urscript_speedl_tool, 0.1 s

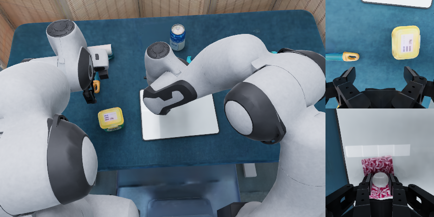R -22 1026 498, 0 100 0, 1 0 -100, 28. L -257 888 467, 0 100 0, 18 0 -98, 85. Camera 1054, -1 91 41, 100 1 0

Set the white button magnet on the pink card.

speedl(in_tool([-0.001, 0.001, -0.049, 0.00, 0.00, 0.00]), a=5) # right
rq_move(99) # right
speedl(in_tool([-0.002, 0.007, -0.006, 0.00, 0.00, 0.00]), a=5) # left
rq_move(1) # left
